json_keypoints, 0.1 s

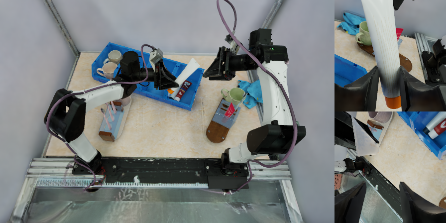R 290 -186 334, 37 76 -54, 32 -65 -69, 49. L 298 -59 279, 1 -100 1, -97 -1 26, 28. Camera -184 -14 874, 49 -1 -87, 1 -100 2
{"right": {"points": [245.7, -276.6, 398.9, 279.1, -163.4, 358.3, 301.0, -208.3, 310.3]}, "left": {"points": [296.3, 60.7, 277.5, 274.6, -59.4, 285.3, 320.6, -59.1, 272.8]}}

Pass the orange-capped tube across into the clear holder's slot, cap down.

{"right": {"points": [242.7, -275.5, 409.6, 274.1, -159.4, 375.2, 298.6, -202.2, 325.1]}, "left": {"points": [297.5, 59.7, 272.3, 289.9, -60.4, 275.3, 309.1, -60.1, 269.7]}}
